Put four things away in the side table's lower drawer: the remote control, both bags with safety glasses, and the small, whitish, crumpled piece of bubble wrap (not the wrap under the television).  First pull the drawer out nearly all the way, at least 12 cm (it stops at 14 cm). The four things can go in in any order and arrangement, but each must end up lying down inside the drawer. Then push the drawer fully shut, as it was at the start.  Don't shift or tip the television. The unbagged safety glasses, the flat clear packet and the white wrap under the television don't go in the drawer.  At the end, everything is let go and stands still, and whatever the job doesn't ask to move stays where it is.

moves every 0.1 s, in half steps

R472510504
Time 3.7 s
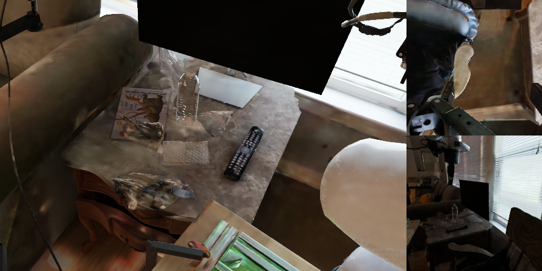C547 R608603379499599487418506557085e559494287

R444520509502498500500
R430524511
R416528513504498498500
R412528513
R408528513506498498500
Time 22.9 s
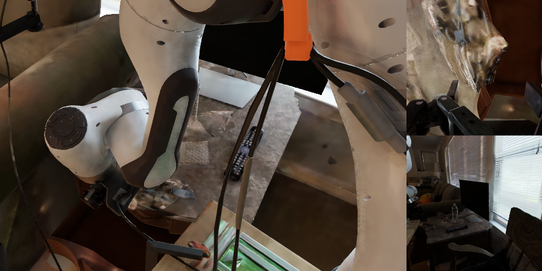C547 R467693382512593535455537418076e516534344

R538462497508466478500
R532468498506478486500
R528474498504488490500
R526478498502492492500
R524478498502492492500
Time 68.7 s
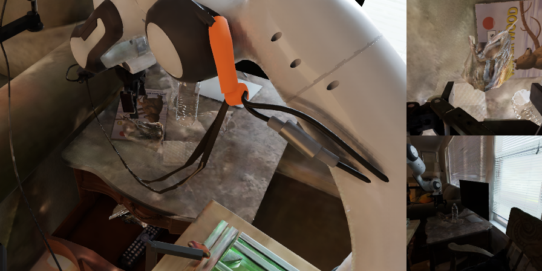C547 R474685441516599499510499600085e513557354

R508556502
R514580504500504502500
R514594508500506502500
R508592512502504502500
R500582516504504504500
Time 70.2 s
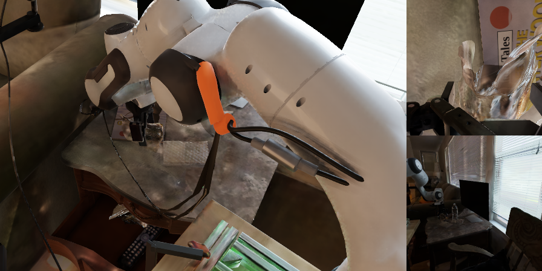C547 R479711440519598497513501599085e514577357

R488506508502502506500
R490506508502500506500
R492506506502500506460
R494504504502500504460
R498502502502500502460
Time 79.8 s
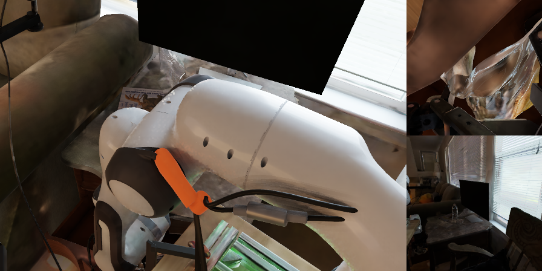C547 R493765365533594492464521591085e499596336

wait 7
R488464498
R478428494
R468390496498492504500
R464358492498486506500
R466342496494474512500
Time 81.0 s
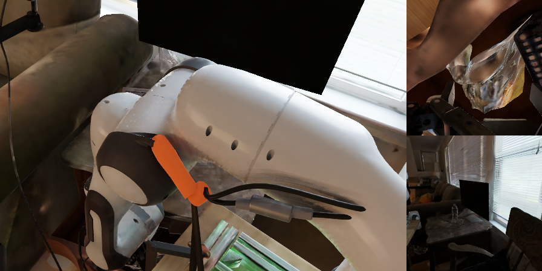C547 R487755367531595493461520590085e498587336

R472340498494462518500
R482350504492454524500
R490364502490450528500
R496378504488448530500
R496386506488448530500
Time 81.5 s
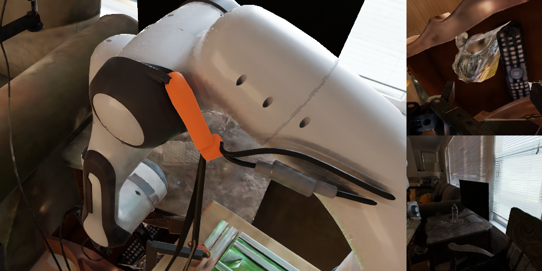C547 R481733371521598497437515576085e499565339

R500390512490448530500
R500392514490446530500
R504394516492446528500
R506396520492444528500
R512400524494442524500
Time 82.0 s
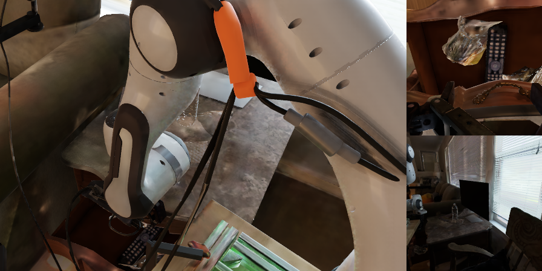C547 R481718378507600497415508552085e511551349

R516402528496442522500
R522406532498440520500
R524412532500440518500
R526418534500440516500
R526422534502440514500
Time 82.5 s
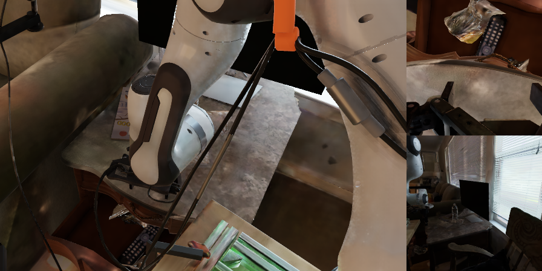C547 R486705388500600498402501521085e525541356

R528428536502438512500
R533432538504438510500
R537436540504438508500
R539440541504438506500
R541442543504438504500
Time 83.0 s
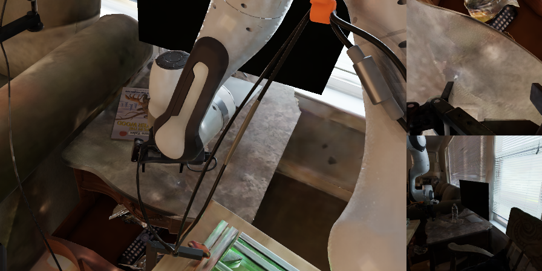C547 R493697399496600500401496486085e538536360

R543446547506438504500
R543450555506438504500
R545454561508438504500
R545460569508440504500
R545464573508440504500
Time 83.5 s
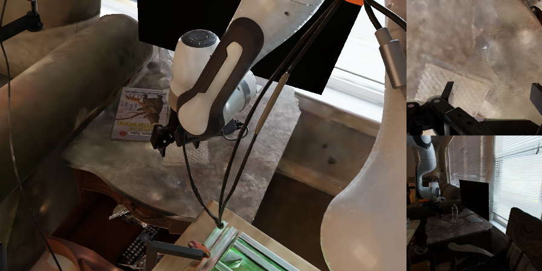C547 R503691411494600501412496453085e551534363

R531472552506454504500
R529476554504456504500
R529482558504452504500
R521486552504458504500
R525492562506458504500
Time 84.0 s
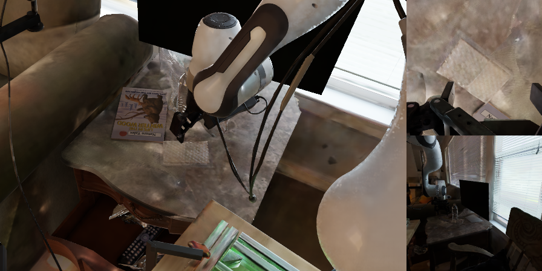C547 R511687422493600502426496433085e562535365

R529498568506456502500
R525502566504458502500
R525504574504456502500
R527506580504456502500
R527508584504456502500
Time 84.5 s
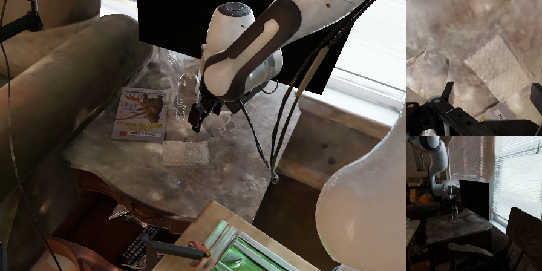C547 R519687434494600501443498418085e569540368

R527512588504458500500
R527516592502460498500
R523518588502464498500
R515516578502468498500
R509516568502474500500
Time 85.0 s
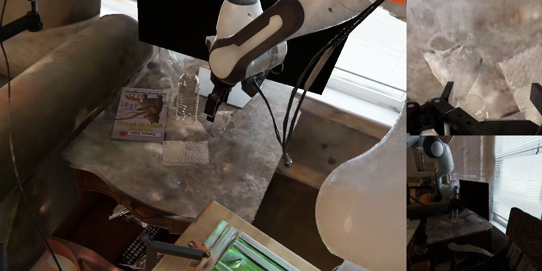C547 R527690448497600500459499409085e573548371

R505514560502478498500
R501510552502480498500
R499508546502482500500
R497506540504484500500
R496504536504486500500
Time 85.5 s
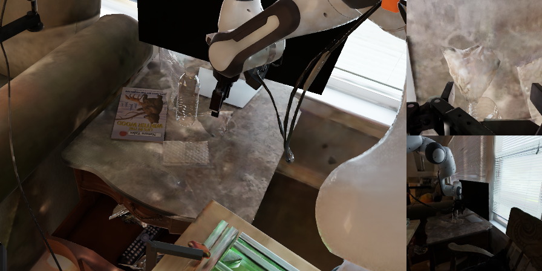C547 R529692455499600499466498406085e573554373

R496504532504486498500
R496504530502486498500
R494502530502486498500
R492502528504488498500
R490500522504490500500
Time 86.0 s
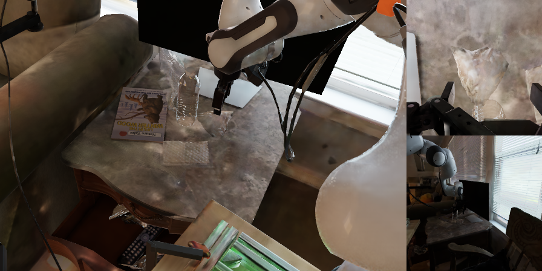C547 R531693458500600498470498405085e573557374

R490500516504492500500
R492498514504492500500
R492496512504492500500
R492496512504492500500
R492496510502494500500
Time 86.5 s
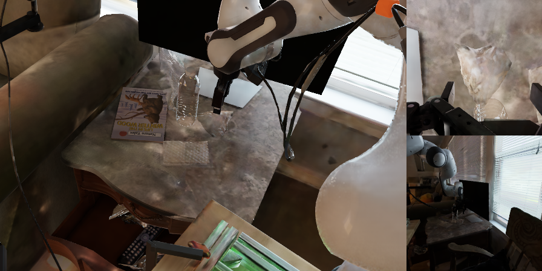C547 R530693459500600499472499404085e573558374

R494498506
R496500504
hold
hold
hold
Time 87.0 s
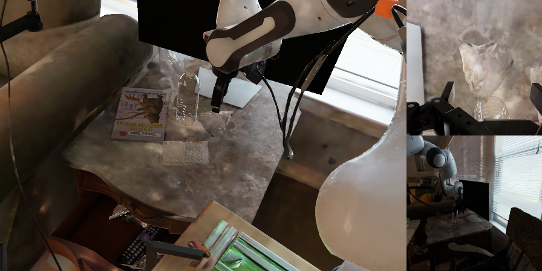C547 R529693460500600500473500404085e572560374

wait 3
R502528500
R502558504500498500500
R502558504
R502570508
R504574512
R504576516
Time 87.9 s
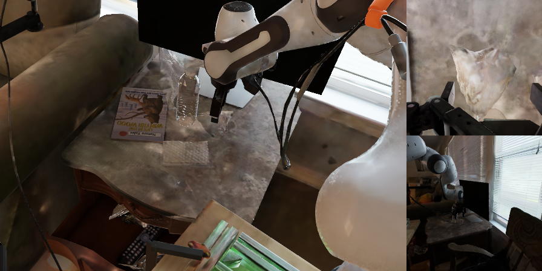C547 R530703458500600497474497404085e572567375

R502576516
R500566518506498500500
R498554518508498500500
R498544520508498500500
R500538518508500500500
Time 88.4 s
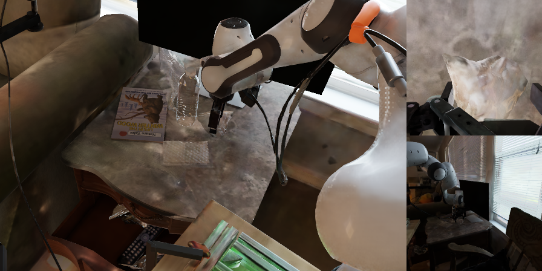C547 R530714458501600497474497403085e569576376

R500526518508500502500
R500518518508500502500
R502510516508498502500
R502504514506498500500
R500502514506498500500
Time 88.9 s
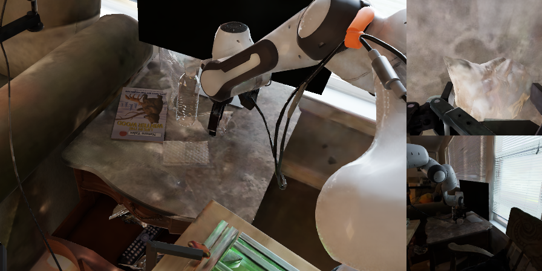C547 R530716459500600497474498403085e569579376

R500502512506500500500
R500504508506500500460
R500504504504500500460
R500502500502500500460
R500500498500502500460
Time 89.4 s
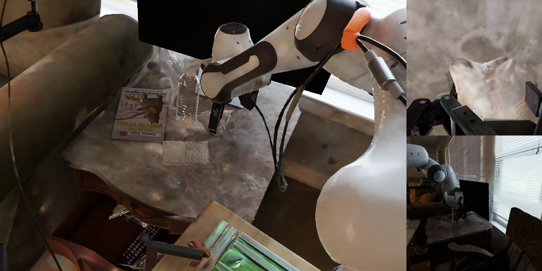C547 R530717461500600500475500403071e568579376

R500500496498502500460
R500500496498502500460
R500500496498502500460
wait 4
R514496496
R526492494
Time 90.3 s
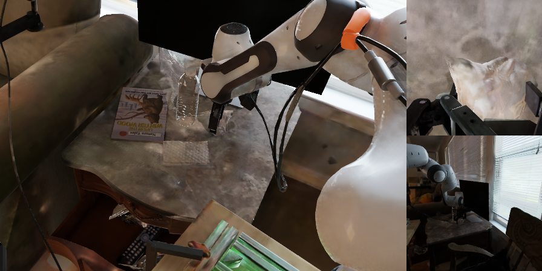C547 R530717461500600500474500403071e568579376

R536482494
R544472491
R544446485
R538422483
R524400470
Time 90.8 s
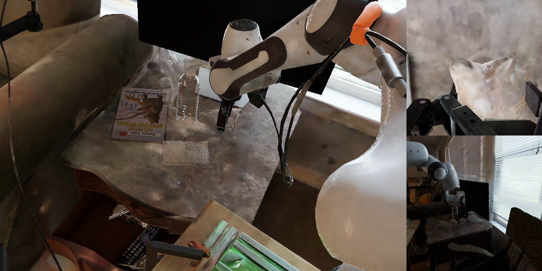C547 R537713461501600500472500404071e572574376

R511384454
R497384434
R491386420
R491414430
R497442446
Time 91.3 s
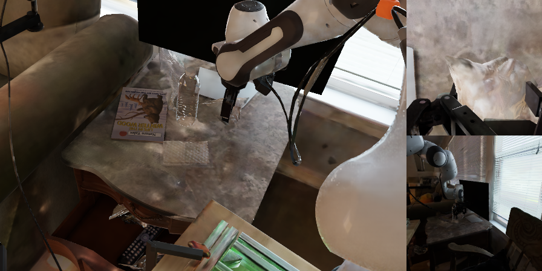C547 R537697455502600500473500404071e575558374

R500464464
R498478476
R498482484
R496484488
R498482492
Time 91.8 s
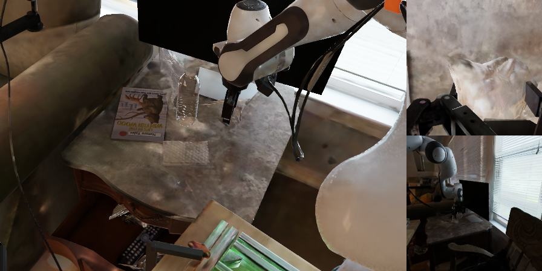C547 R537695451501600499473499404071e576554372

R498484496
R500490498
R500496500
hold
R500504502
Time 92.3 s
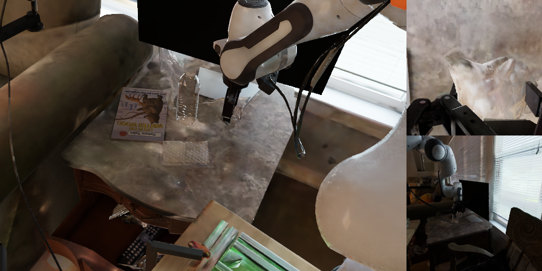C547 R536693451500600499474499403071e577552372

R500504504
R500504504
R500504504
R500504504
R500504504
R500504504
R500504504
R492504484500514500490
R484502464502526500490
R471500438500538500490
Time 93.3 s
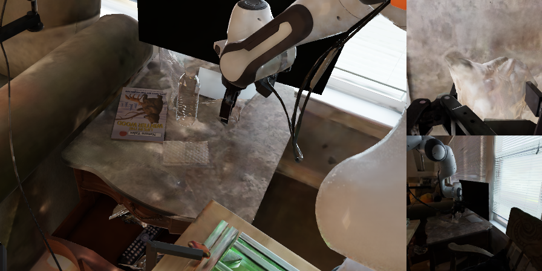C547 R535694449499600500466499406071e576551372

R467494416500546498490
R465486412500550496490
R463476414500552494490
R463472422500554494490
R463472428500554494490
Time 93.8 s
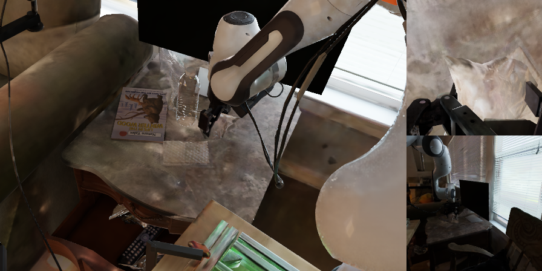C547 R525695435498600500438499421071e570545370

R461472435500556494490
R461474439500556494490
R459476441500556494490
R457478443500556496490
R457478445500556496490
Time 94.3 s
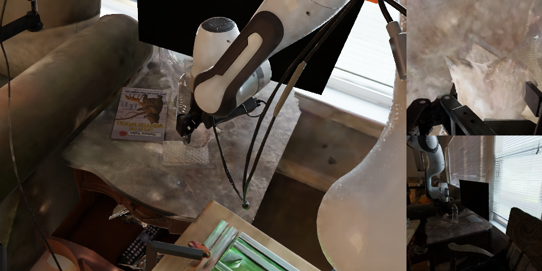C547 R514693425498600501415499447071e559540367

R457480445500558496490
R455480447500558496490
R453482447502558496490
R451482445502556496490
R451484443502556496490
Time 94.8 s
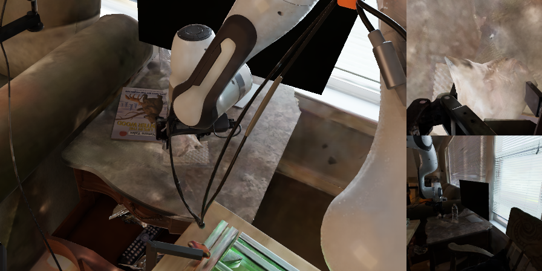C547 R502693415499600501402499480071e548536364

R449486441502556496490
R447488441504558496490
R445490439504558496490
R443492437504558496490
R465490456504540496490
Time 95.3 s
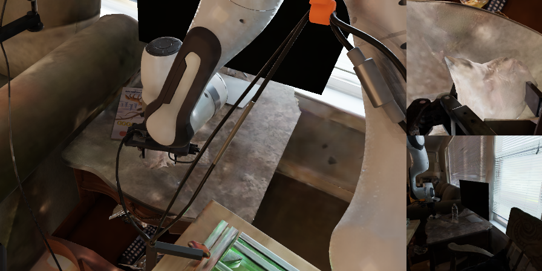C547 R489694404500600503401500514071e534535357

R465492456504540496490
R463494456504544496490
R474494464504536498490
R465500454504538496490
R459506449504542496490
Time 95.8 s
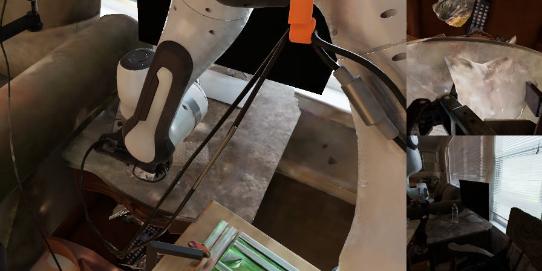C547 R481695395502600504407500537071e524535351

R469506458504536496490
R463514452504538496490
R459522449504542494490
R471522460504536496490
R467530456502538494490
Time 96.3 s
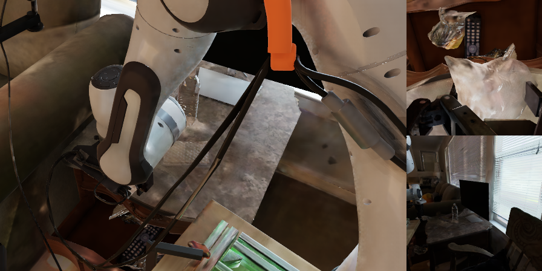C547 R473697385505600505418501557071e514536343

R463538456502544492490
R461548455500552492490
R459558451498554490490
R463570452494554490490
R467578456492554490490
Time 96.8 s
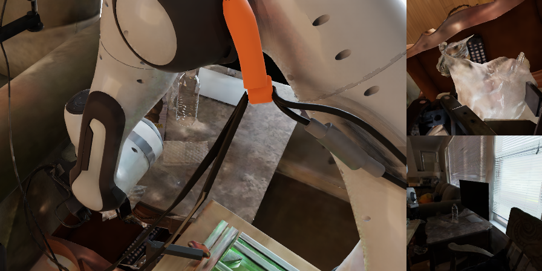C547 R465705374508600502440503580071e506542338

R478560474492540492490
R480570482492532496490
R478578486492528500490
R476586486490528504490
R474598494492522508490
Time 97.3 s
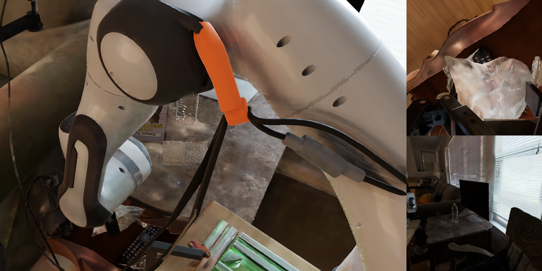C547 R462718370508600497456506590071e502554339

R474604506496514510490
R476610516500508512490
R480590516500506510490
R480590520504502510490
R480590526506498508490
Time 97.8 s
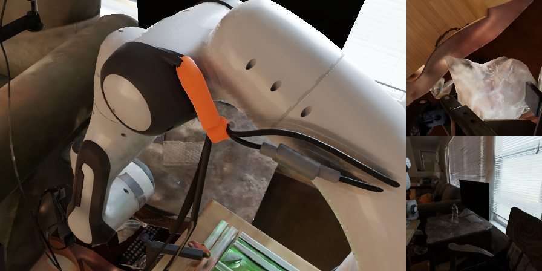C547 R461734371503600498459503591071e501569342

R482596532508496508490
R486580532508494506490
R493586538510492504490
R495590544512488502490
R493590546514486500490
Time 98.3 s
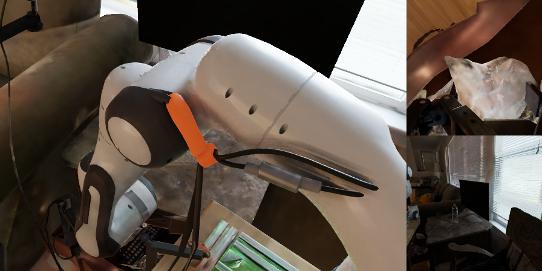C547 R460748376500600503458497591071e501584342

R493580540514486500490
R490574534512486500490
R490564528510488500490
R490554526508490498490
R490546524506490498490
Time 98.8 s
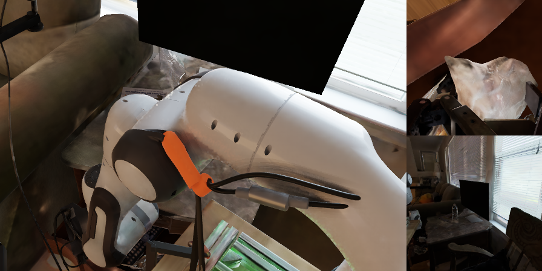C547 R460759380499600508455492589071e502597340

R492538520506492498490
R494534518504492496490
R496530516504492496490
R498528514504492496490
R500528512502492494490
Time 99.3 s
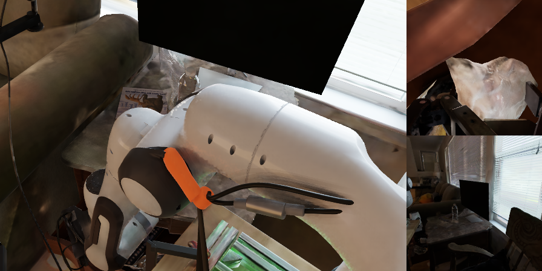C547 R460764382498599510453490588071e504603339

R500524510502494494490
R500518508502494494514
R500514506502494494512
R500510506500494494512
R500506504500494494507
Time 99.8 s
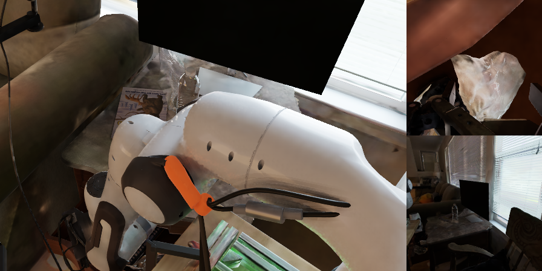C547 R459766383498599511453489587083e505606338

R502506504500496494500
R504506504500496494500
R502506502500496494500
R500504502
hold
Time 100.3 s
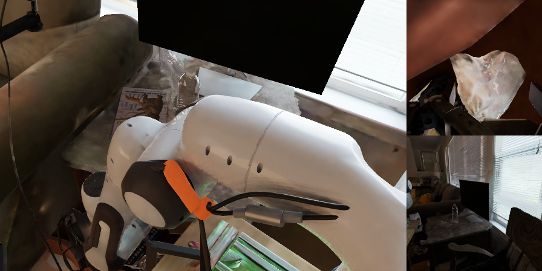C547 R460766383500599511451490587083e504607337

hold
hold
hold
hold
hold
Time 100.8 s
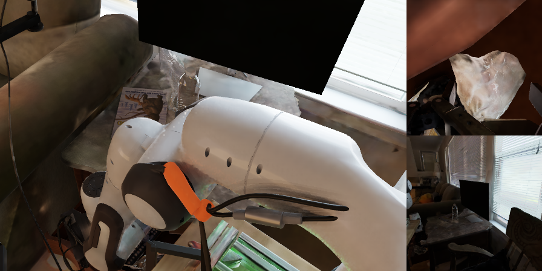C547 R460767383501599512450490586083e504607337

hold
hold
hold
R500468496
R498438494
R496408484496498502492
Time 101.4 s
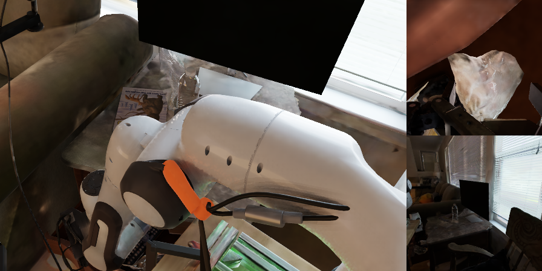C547 R459765384501599512451490586082e504604338

R496384474492494504492
R497382450482488508480
R499386428474484512487
R499404406468478516474
R499418396464474518483
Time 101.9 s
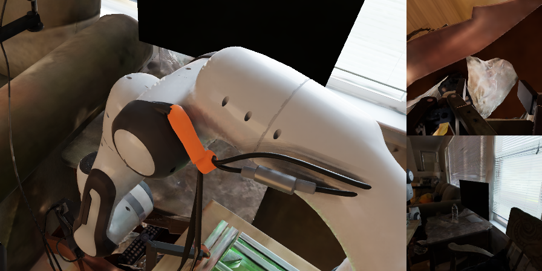C547 R456750376496600500444497583058e503588344

R501438416472480516485
R497452414474478514478
R493462408474476514486
R491470422478480512487
R491478416478480506480
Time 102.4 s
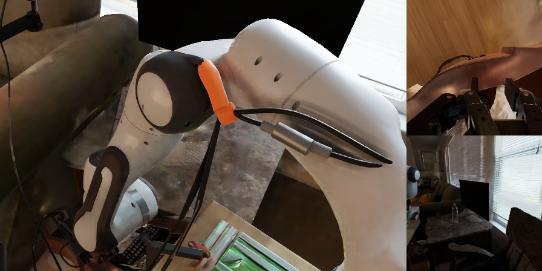C547 R455746362489598484434505575032e510583353

R489484412478478502485
R491486430484482502487
R489500432490486492479
R493514432494490482483
R497540454498494484485
